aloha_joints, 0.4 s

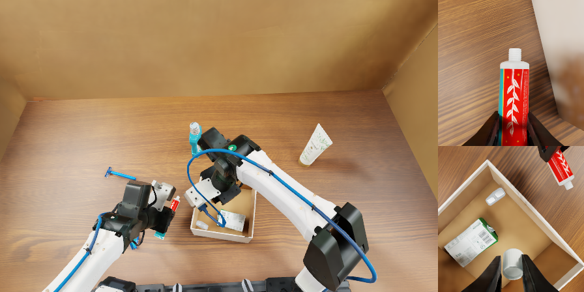R joints 38 101 87 -70 -16 -88, 249 0 162, -10 28 -95, 81 58 9, 18. L joints -16 67 31 -28 15 5, 228 137 72, 33 -37 -87, -42 -88 22, 22. Camera 26 -2 854, 49 -3 -87, -5 -100 1
[-0.275, 1.169, 0.534, -0.493, 0.269, 0.080, 0.23, 0.668, 1.766, 1.523, -1.224, -0.280, -1.537, 0.18]

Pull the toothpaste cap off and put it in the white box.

[-0.523, 1.386, 0.509, -0.376, -0.219, -0.490, 0.09, 0.674, 1.859, 1.324, -1.139, 0.014, -1.749, 0.03]
